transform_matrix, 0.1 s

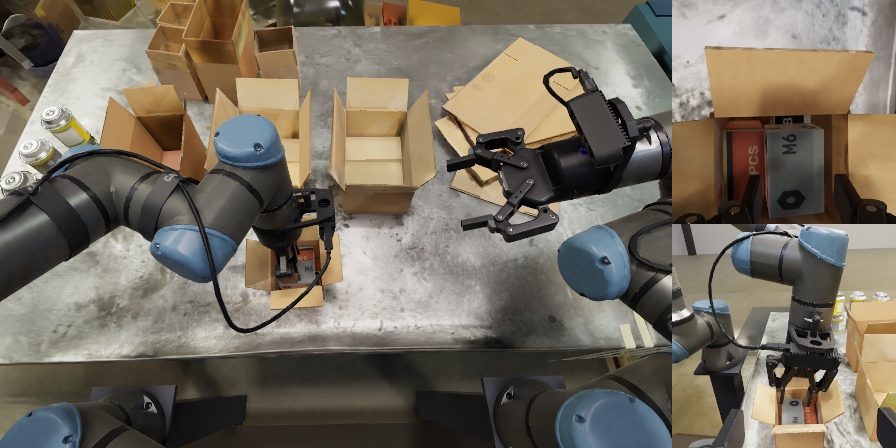R 301 -173 348, -5 94 -34, 100 5 0, 87. L 282 64 128, -17 -9 -98, -98 -6 17, 52. Camera 72 -7 749, 43 -2 -90, -2 -100 1
right matrix: -0.013 0.999 -0.049 0.301 0.342 0.051 0.938 -0.173 0.940 -0.004 -0.342 0.348; gripper: 0.087
left matrix: 0.077 -0.983 -0.167 0.282 -0.994 -0.062 -0.094 0.064 0.082 0.173 -0.982 0.128; gripper: 0.052

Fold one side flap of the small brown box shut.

right matrix: -0.013 0.999 -0.050 0.301 0.343 0.051 0.938 -0.173 0.939 -0.005 -0.343 0.348; gripper: 0.088
left matrix: 0.071 -0.993 -0.095 0.285 -0.996 -0.067 -0.053 0.090 0.046 0.098 -0.994 0.169; gripper: 0.012
